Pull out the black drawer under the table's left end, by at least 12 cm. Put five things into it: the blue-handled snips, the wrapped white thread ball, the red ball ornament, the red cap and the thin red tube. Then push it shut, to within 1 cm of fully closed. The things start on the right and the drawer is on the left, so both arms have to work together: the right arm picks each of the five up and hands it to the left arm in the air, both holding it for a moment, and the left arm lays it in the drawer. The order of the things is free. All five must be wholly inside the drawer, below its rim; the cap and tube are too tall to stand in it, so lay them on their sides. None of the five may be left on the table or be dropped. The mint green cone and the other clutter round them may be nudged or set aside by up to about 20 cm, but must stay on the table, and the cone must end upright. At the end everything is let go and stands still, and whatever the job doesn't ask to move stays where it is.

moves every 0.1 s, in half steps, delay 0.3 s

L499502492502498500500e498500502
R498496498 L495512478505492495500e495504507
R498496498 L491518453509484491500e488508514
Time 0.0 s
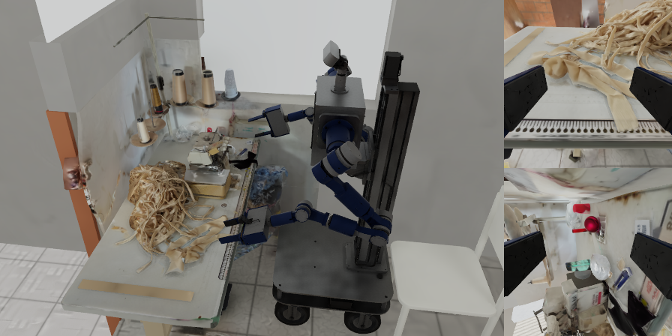C535 R500786758408536512536593493086e626772703 L472788562408538512513500599086e614772543

L492522428515476490500e485510520
L496526412522470487500e483512527
L503530405528466486500e478514533
L509530404533464487500e475514540
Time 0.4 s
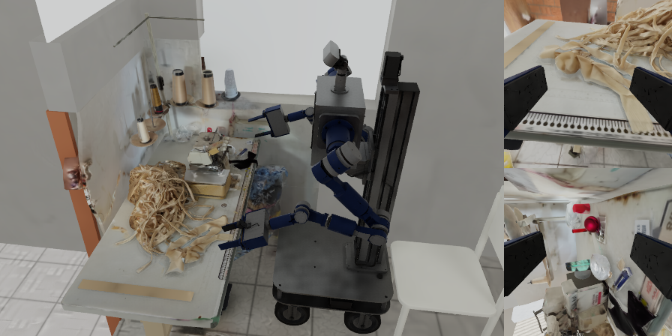C535 R500786758408536512536593493086e626772703 L472790553409541506504494600086e613773545

L517530407539462487500e471514542
L527528416543460488500e468514545
L533524431545462492500e470510548
L535520449548466495500e471508550
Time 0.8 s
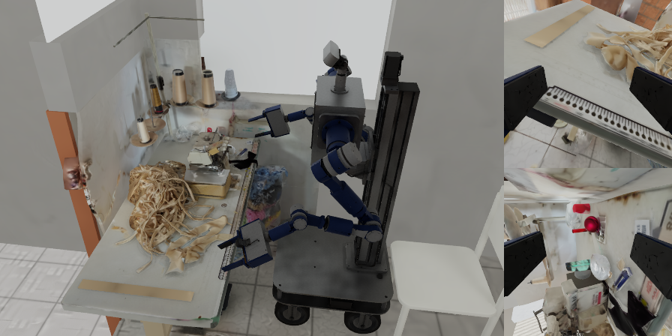C535 R500786758408536512536593493086e626772703 L473796532414550492477474594086e609775552

L534514465548468499500e468506549
L532510480545472502500e470504547
L529506492541478502500e471502542
L524502501537482503500e473502538
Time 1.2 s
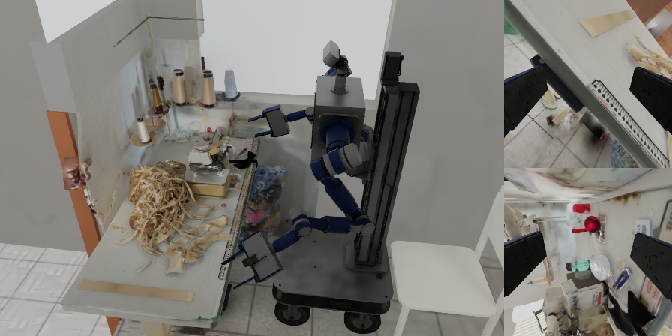C535 R500786758408536512536593493086e626772703 L482800516420558487450445566086e602777563

L517498506531484506500e478500531
L511498509523490505500e485500522
L505500507514496502500e489500512
L499500504506498501500e492502503
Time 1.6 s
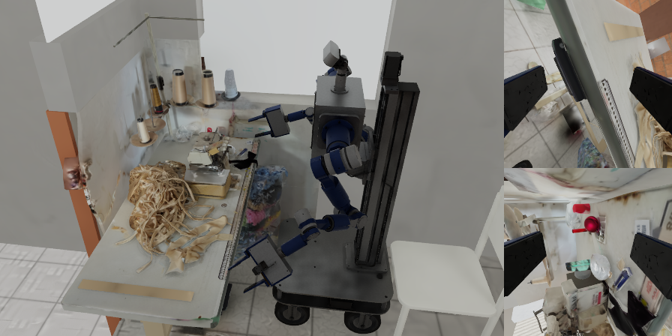C535 R500786758408536512536593493086e626772703 L488801514420559490443431544086e598778570

L497502505
L497502505
L497502505
L497504505
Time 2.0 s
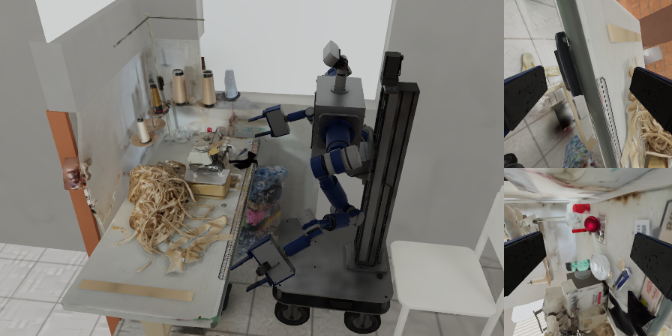C535 R500786758408536512536593493086e626772703 L489800515419559492443426536086e596778573

hold
hold
hold
hold
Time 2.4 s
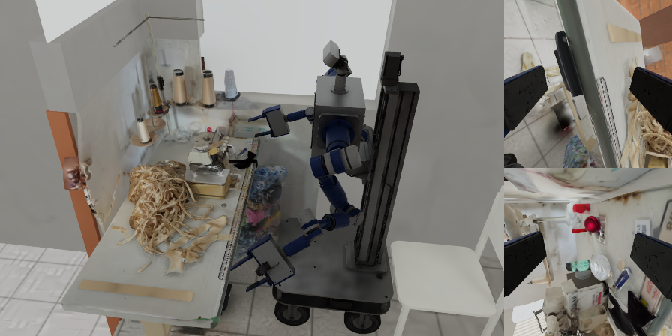C535 R500786758408536512536593493086e625772703 L489801515419558492443426536086e596777574

R498500498e498502500
R488502489504496497500e492504503
R475504477510492497500e482508504
R463504467516488496500e476512505
R454504460519484493500e469514508
R447500455523482493500e461516511
R445494451527482494500e459516512
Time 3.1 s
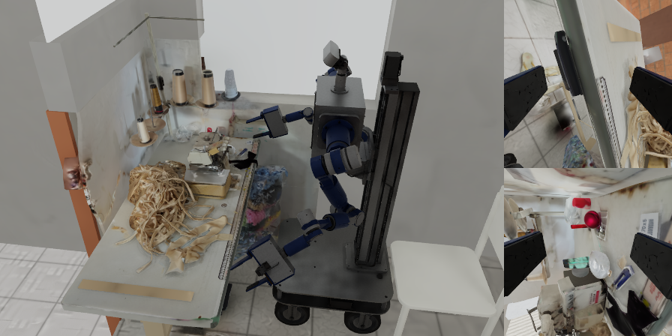C535 R496786754408538511538593499086e623773703 L489801515419558492443426536086e596778574

R443490449529482494500e455514512
R443486451533480493500e451514513
R443480455538480495500e449514513
R446474461538484497500e452510515
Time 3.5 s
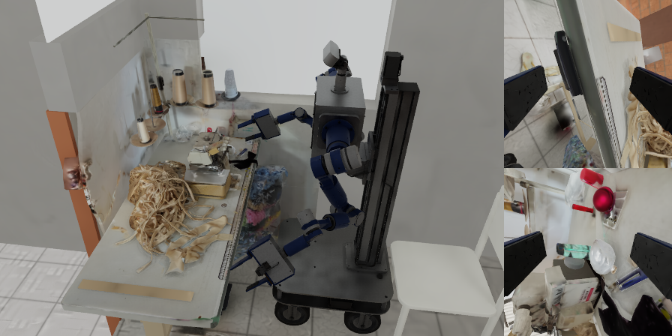C535 R485786745409541506541589521086e615777706 L489801515419558492443426536086e596778574

R451468466538486499500e454508514
R458466473538488499500e456508514
R463464479536490499500e458506514
R468464484532492500500e463504511
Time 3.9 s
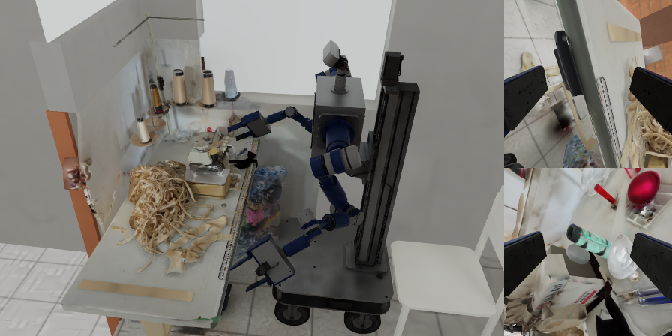C535 R474782735410543505540577549086e605779708 L489801515419558492443426536086e596778574

R474468489526494500500e471502508
R483474492518496502500e481502507
R490484497510498503500e491500505
R496494499e496500503
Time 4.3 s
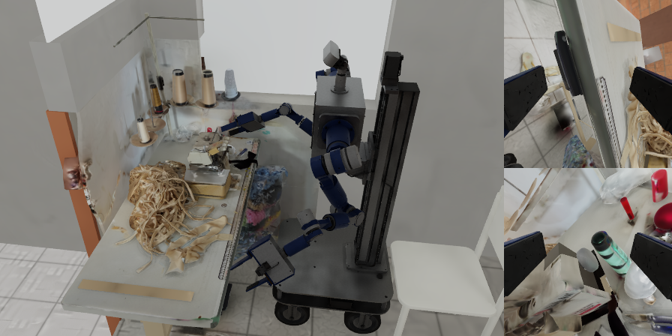C535 R467775731410542510536562569086e597780711 L489801515419558492443426536086e596778574

hold
hold
hold
hold
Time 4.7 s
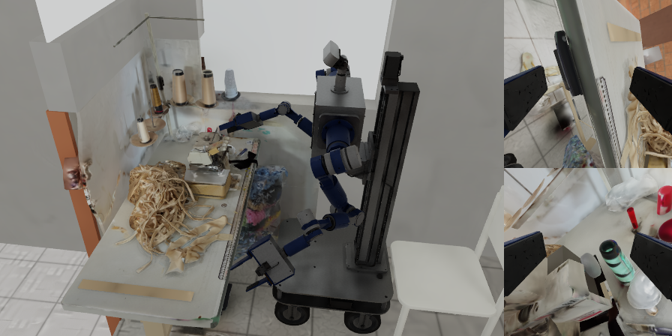C535 R465772731409540511534558574086e594780712 L489801515419558492443426536086e596778574

R488510516505502495500e482498498
R458532550518506485500e443494494
R429552584531512474500e400484490
R418556596536512467500e375470485
R423546583533508463500e375456483
R439532557524502466500e393454484
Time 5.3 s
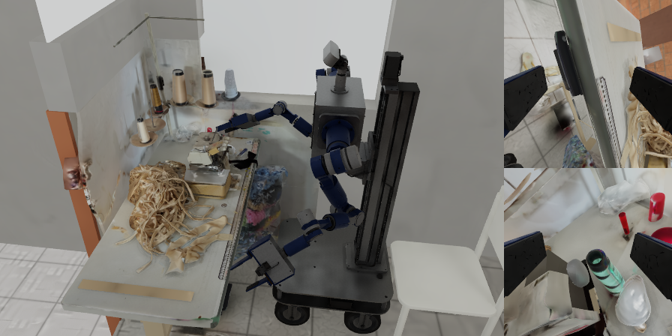C535 R459778738413546518541547578086e586779711 L489801515419558492443426536086e596778574

R462514530513500480500e434466489
R485504510505500493500e475486495
R496498501
hold
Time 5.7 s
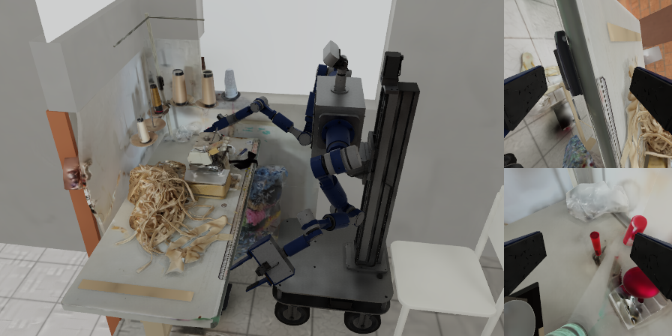C535 R445787753427560533552518583086e564772708 L489801515419558492443426536086e596778574

hold
hold
L500508498505502505460
L499518496510502513460
L501524494512502516470
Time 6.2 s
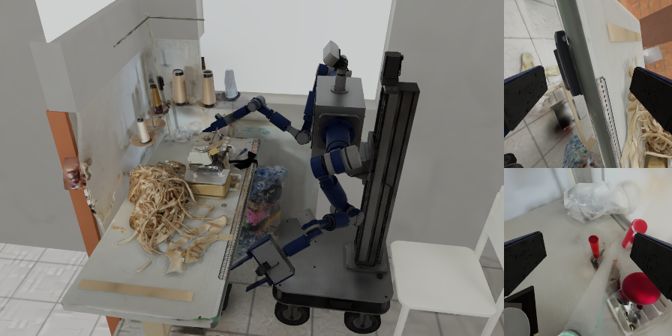C535 R444787754428561533552516584086e562770708 L489801515419558492443426536086e597777573

L501526496515502518484
L501526496515502518493
L501526496515502518500
L501526494517502518500
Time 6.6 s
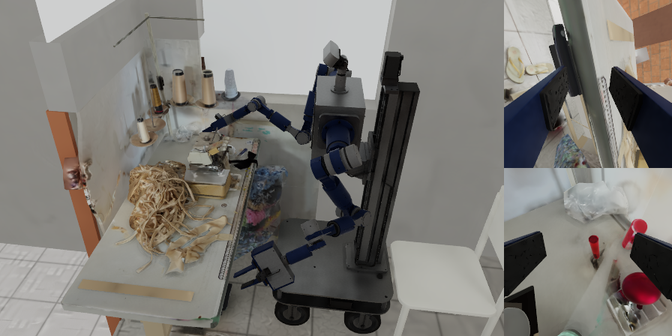C535 R444787754428561533552516584086e562770708 L488804515414550498451418530039e602776570

L501524494517502518500
L501524494515502520500
L501524494515502520500
L499524494517502520500
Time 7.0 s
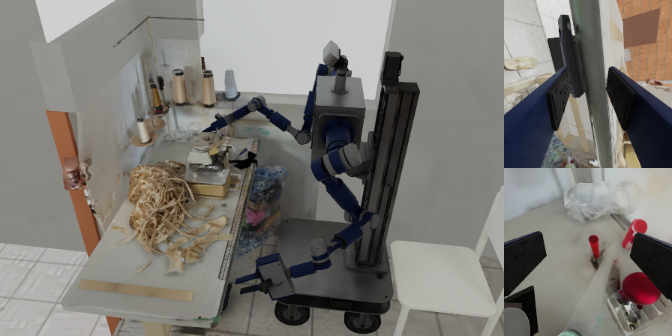C535 R444787753428561533552516584086e562770708 L488810514408538505464409522036e608775564

L497522494517502520500
L497522494515502520500
L497522494515502520500
L485514496512502514500
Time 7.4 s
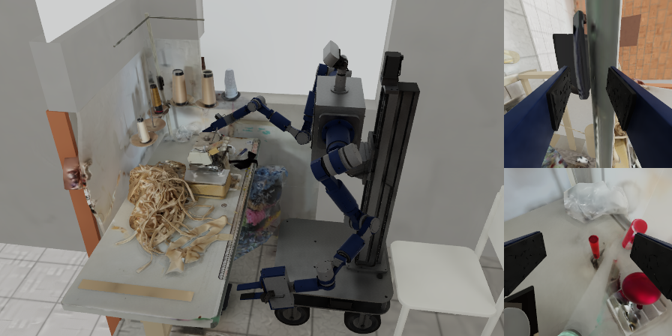C535 R444787753428561533552516584086e562770708 L489816513403524510477403512035e606776559

L476508499508502511500
L474508502505502509500
L480508501505500507500
L478502501
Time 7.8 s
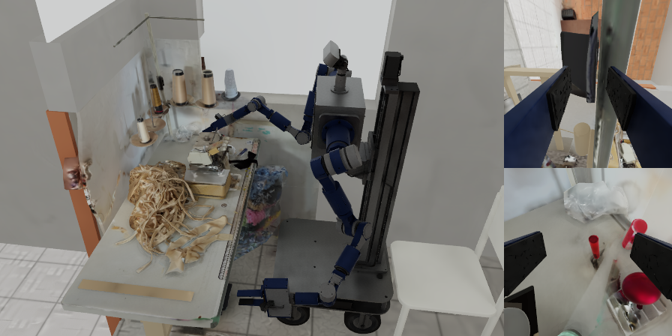C535 R444787753428561533552516584086e562770708 L487821512401511513489401503035e599779555

L474500504
L472498502
L476498503
L488500502500500500465
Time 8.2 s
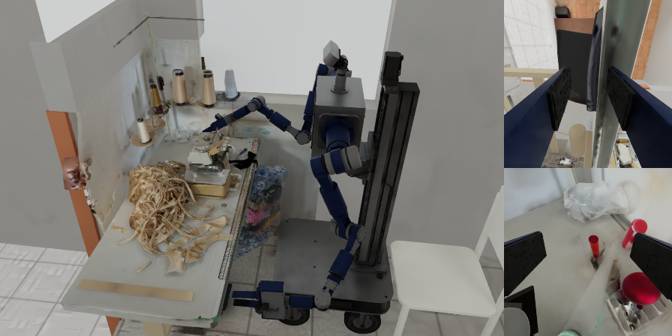C535 R444787753428561533552516584086e562770708 L483822512401507513493400501035e593780553

L496500501500500500465
L500500500500500500486
L500500500500500500486
L500500500500500500486
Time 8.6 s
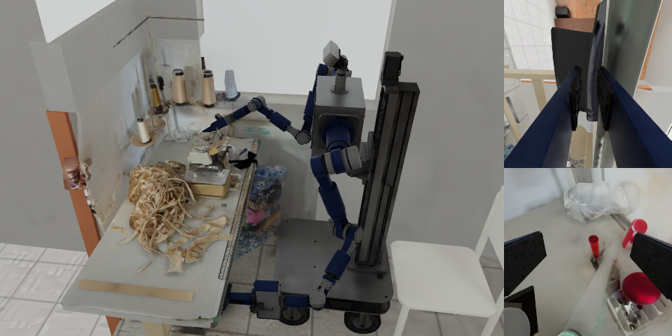C535 R444787753428561533552516584086e562770708 L479822513401507513493400501015e591781553

R500504502500500500460 L512498498
R499506504500500500460 L524500497
R498508502500500500471 L528500496
R498506502500500500485 L528498496
R497506505500500500494 L528498496
